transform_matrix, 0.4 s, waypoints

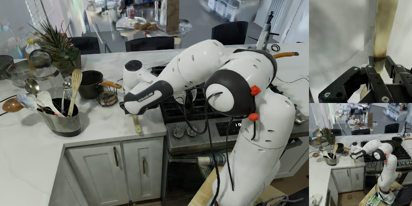R 599 -71 46, 26 -15 -95, 53 85 0, 22. Camera 6 438 756, 50 -58 -65, -75 -66 0
matrix: -0.809 0.529 0.256 0.599 0.506 0.849 -0.154 -0.071 -0.299 0.005 -0.954 0.046; gripper: 0.022

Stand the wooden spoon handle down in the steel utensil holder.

matrix: -0.783 0.458 0.420 0.533 0.419 0.888 -0.188 -0.029 -0.460 0.029 -0.888 0.112; gripper: 0.000
